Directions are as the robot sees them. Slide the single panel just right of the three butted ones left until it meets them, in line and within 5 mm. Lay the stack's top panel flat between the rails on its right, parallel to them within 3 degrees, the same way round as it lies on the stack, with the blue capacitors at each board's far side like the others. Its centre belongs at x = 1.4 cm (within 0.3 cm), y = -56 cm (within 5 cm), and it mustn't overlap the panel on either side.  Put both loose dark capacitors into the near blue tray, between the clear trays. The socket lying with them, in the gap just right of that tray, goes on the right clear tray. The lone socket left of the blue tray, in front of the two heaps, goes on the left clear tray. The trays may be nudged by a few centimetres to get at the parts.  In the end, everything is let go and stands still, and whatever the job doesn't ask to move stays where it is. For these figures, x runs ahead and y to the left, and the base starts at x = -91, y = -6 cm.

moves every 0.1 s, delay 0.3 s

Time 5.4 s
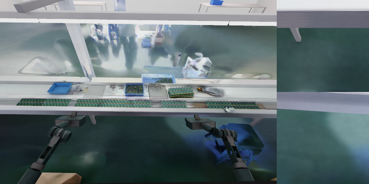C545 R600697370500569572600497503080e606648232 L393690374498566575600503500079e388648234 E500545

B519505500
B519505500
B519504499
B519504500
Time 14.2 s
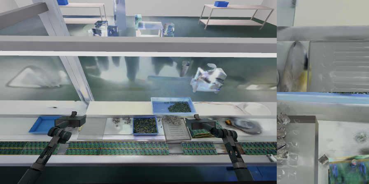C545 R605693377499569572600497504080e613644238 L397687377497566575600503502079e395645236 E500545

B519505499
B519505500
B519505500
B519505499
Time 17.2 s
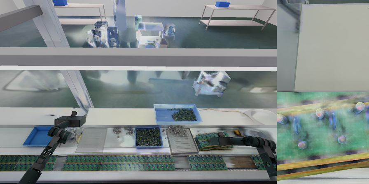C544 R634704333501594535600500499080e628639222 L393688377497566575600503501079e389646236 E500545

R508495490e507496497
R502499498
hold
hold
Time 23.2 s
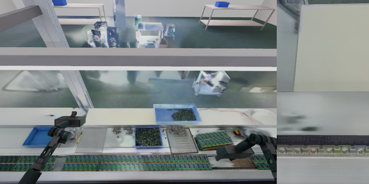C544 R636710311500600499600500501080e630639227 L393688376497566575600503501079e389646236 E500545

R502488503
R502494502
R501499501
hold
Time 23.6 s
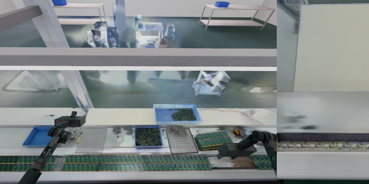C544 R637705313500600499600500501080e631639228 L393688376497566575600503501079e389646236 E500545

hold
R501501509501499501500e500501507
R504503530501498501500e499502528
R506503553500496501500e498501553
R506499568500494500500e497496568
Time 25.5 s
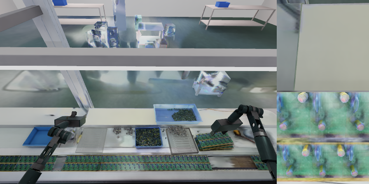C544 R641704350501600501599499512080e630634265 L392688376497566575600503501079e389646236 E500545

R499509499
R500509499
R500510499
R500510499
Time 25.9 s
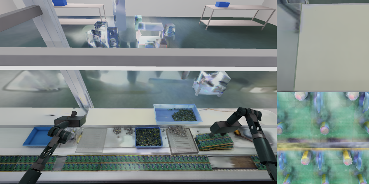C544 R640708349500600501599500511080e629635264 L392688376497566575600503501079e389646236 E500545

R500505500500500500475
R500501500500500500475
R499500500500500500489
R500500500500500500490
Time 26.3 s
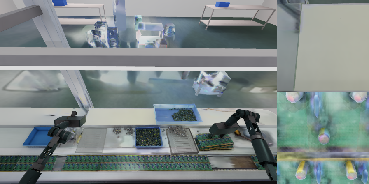C544 R641712349500600501599500511073e628636264 L392688376497566575600503501079e389646236 E500545

R500500500500500500490
R500495500
R500490500
R500489500
R500489501
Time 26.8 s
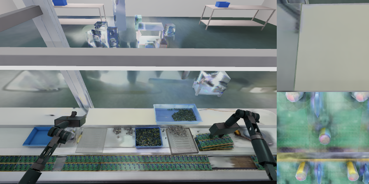C544 R640712349500600500599500511066e628636264 L392688376497566575600503501079e389646236 E500545

R501490501
R501489500
R501489500
R501489500
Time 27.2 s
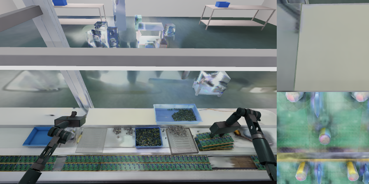C544 R640707349500600500599500512066e629635264 L392688376497566575600503501079e389646236 E500545

R500493500
hold
hold
hold
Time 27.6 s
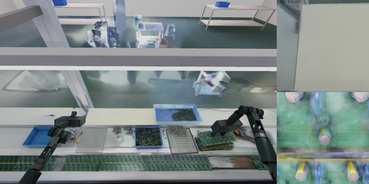C544 R640703349500600500599500512066e630635263 L392688376497566575600503501079e389646236 E500545

R502503496501501501490e501502495
R508509483502503502490e502505480
R517514467502504502490e505508463
R525516454503505502490e507508449
R531513447505506501490e508505439
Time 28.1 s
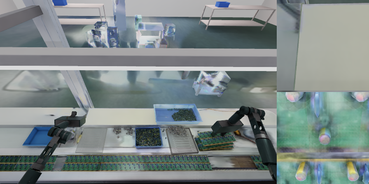C544 R640704347499600501599501511066e630636260 L392688376497566575600503501079e389646236 E500545

R533507445504506499490e508500438
R533501448504505497490e508496443
R527497458503503497490e506494454
R517497473e504495472
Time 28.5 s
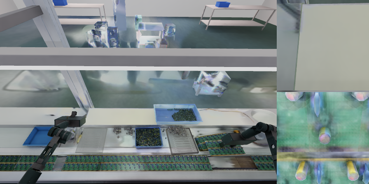C544 R651709329496600508600503503066e633638240 L393688376497566575600503501079e389646236 E500545

R508499490e502498490
R502500498
hold
hold
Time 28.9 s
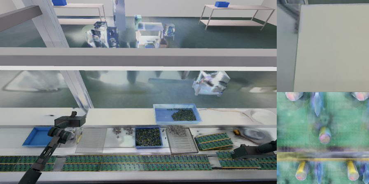C544 R661709313500599511600500499066e636636224 L393688377497566575600503501079e389646236 E500545

hold
R501513501e496502500
R500537501e491505503
R498542499e490505503
R498521497e495503501
R499505499
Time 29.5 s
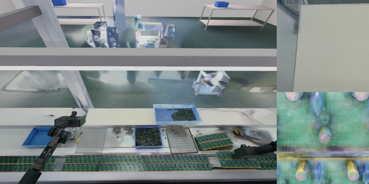C544 R662713314500599512600500499066e635636224 L393688376497566575600503501079e389646236 E500545

hold
hold
hold
R499502502501500499490
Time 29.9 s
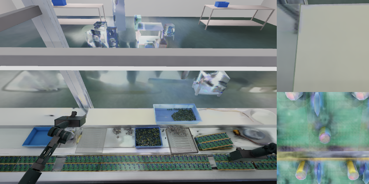C544 R661721314500599511600500499066e633638225 L393688376497566575600503501079e389646236 E500545

R499505504
R499506501
R500506498
R500505496
R500504495
R499503494
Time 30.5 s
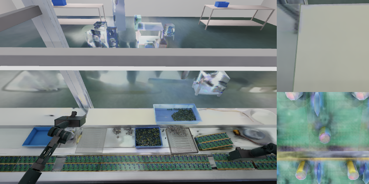C544 R662723315501599513600499499066e632638225 L393688376497566575600503501079e389646236 E500545

R499503494
R500505498493499500490
R500508501486499500490
R501504507492500500490
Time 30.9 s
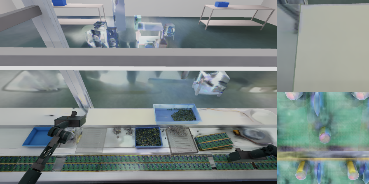C544 R661724313501599513600499499066e633638227 L393688376497566575600503501079e389646236 E500545

R500499508
R500500503501500500515
R500501501500500500515
R500500499500500500505
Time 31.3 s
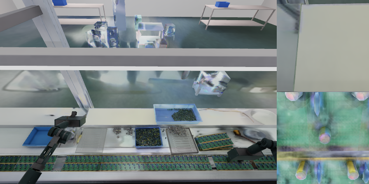C544 R661725314501600501600499499066e634638233 L393688377497566575600503501079e389646236 E500545

hold
hold
hold
R500495500
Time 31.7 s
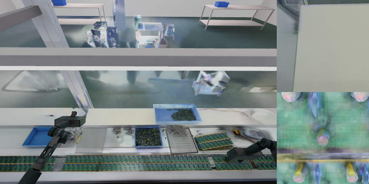C544 R661726314501600501600499499079e634638233 L393688376497566575600503501079e389646236 E500545

R500491500
R500489500
R500489500
R500489501
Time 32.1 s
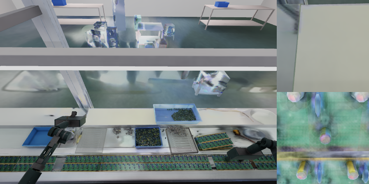C544 R661725314501600501600499500079e634638233 L393688376497566575600503501079e389646236 E500545

R500489502
R501489502500500500464
R501489502500500500464
R500489503500500499485
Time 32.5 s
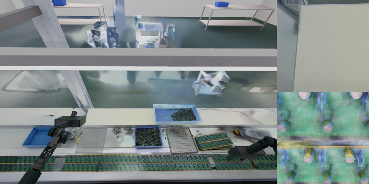C544 R661719315501600501600499500079e635637232 L393688376497566575600503501079e389646236 E500545

R500489503
R500489503
R500489503
R500494502
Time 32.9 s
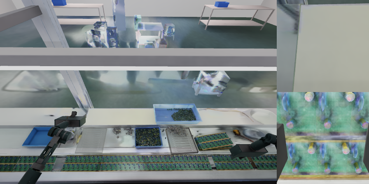C544 R661715315501600501600499500044e637637232 L393688376497566575600503501079e389646236 E500545

hold
hold
hold
R478497509e491505504
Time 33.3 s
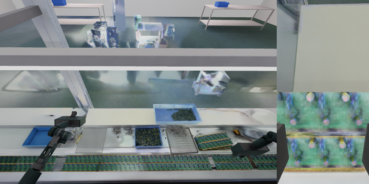C544 R661712316501600501600499500044e637637233 L393688376497566575600503501079e389646236 E500545

R431487530502500501500e471514515
R398473546506499501500e457518524
R415471540507499500500e463513520
R461485519504499500500e483506510
R492497504
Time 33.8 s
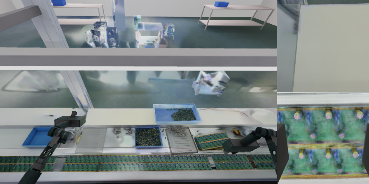C544 R643708323502600502600498499043e631639236 L392688376497566575600503501079e389646236 E500545

hold
hold
hold
hold
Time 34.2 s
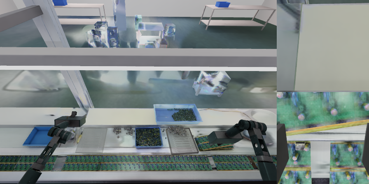C544 R626702331501600508600499500043e622642241 L393688376497566575600503501079e389646236 E500545

R490502505500501501500e494502505
R463508516499503502500e478505517
R427511532500504504500e458507531
R399505546502502504500e444504542
R377489556504500502500e435497550
R372471558507497500500e435488552
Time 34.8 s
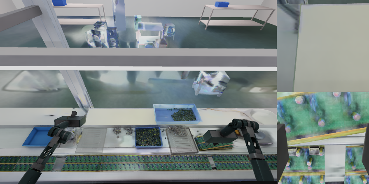C544 R617705335500600506600500496043e616643246 L393688377497566575600503501079e389646236 E500545

R382459552510495499500e440482545
R403455542511495498500e451481535
R442469524507497499500e471486521
R476486509503499500500e488494509
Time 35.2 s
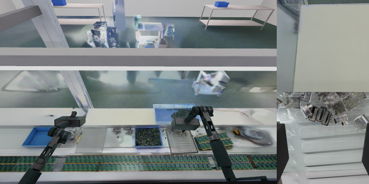C544 R567699356499599514600501496043e591641264 L392688376497566575600503501079e389646236 E500545

R495497502
hold
hold
hold
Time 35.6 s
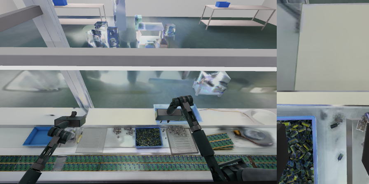C544 R546688366500597523600500500043e579636273 L392688376497566575600503501079e389646236 E500545

hold
R503505502498502500500e496498503
R510518505494508500500e486494508
R513532503489514501500e476489512
R506539495486515503500e472486514
R497536488487512503500e474486512
R493524488491507502500e482490508
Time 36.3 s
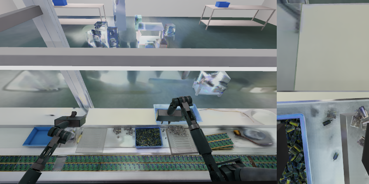C544 R550697366502599513599499488043e574634275 L392688376497566575600503501079e389646236 E500545

R496508495496502501500e493496503
R498501499
hold
hold
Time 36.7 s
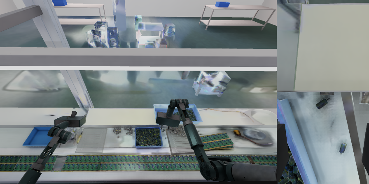C544 R549707362500600499597499477043e567630278 L392688376497566575600503501079e389646236 E500545

hold
hold
R501506500500500501463
R502511500500501501463
R503513499500501500485
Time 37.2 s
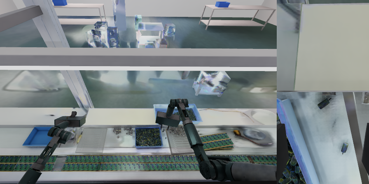C544 R549707362500600499597499477043e566630279 L392688376497566575600503501079e389646236 E500545

R502512499e517504502
R502512500e519504504
R505513500
R502513500
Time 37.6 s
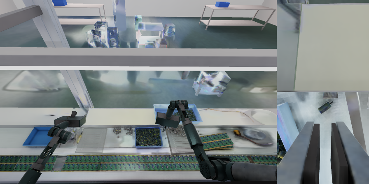C544 R549712362499600499597501476005e568630279 L392688376497566575600503501079e389646236 E500545

R500513500
R501512500e510501504
R500512499e512501504
R506508501500500500523
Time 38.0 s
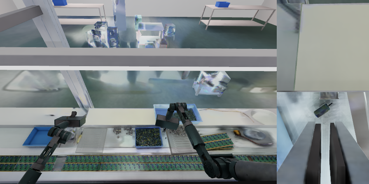C544 R549717362500600499597500477004e572631281 L392688376497566575600503501079e389646236 E500545

R509503502500500500523
R510502503500500500505
R510503503
R502502502
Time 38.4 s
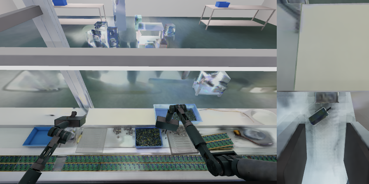C544 R551721362499600499597501476024e575631282 L392688376497566575600503501079e389646236 E500545

R494501500
R491500499e503499503
R490500499e504498503
R495504500
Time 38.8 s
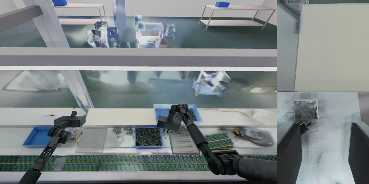C544 R553722363499600499597501476027e576631283 L392688376497566575600503501079e389646236 E500545

R500507501
R500508500
R500508500
R500504500500500500472
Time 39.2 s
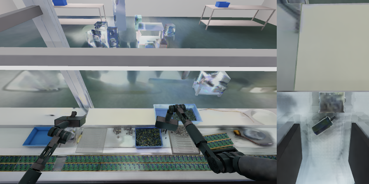C544 R550723363499600499597501476027e577630284 L392688376497566575600503501079e389646236 E500545

R500501500500499500472
R500500499500500500488
R501500500500500500488
R501501500500500500488
